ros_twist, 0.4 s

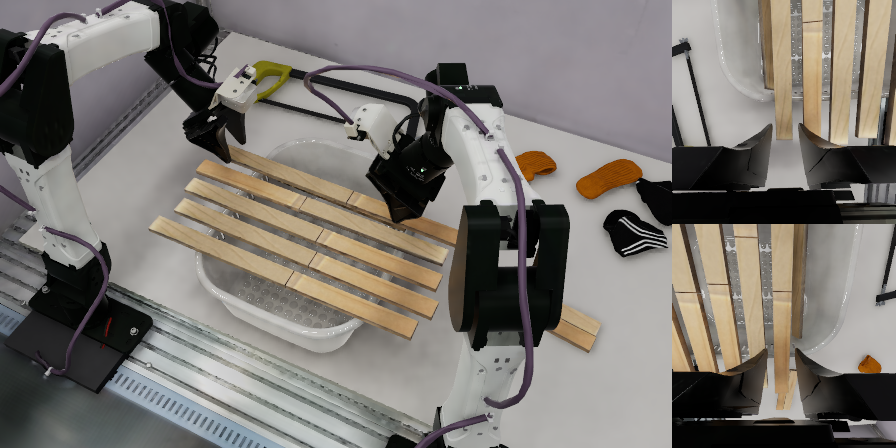R 312 -88 169, 4 53 -85, 100 0 5, 38. L 315 212 160, 4 -67 -74, -100 1 -7, 41. Camera -300 -279 904, 56 28 -78, 44 -90 0

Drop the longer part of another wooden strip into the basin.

right_twist: {linear: {x: 0.001, y: -0.001, z: 0.000}, angular: {x: 0.00, y: 0.00, z: 0.00}}
right_gripper: {position: 0.038}
left_twist: {linear: {x: 0.000, y: 0.000, z: 0.000}, angular: {x: 0.00, y: 0.00, z: 0.00}}
left_gripper: {position: 0.041}
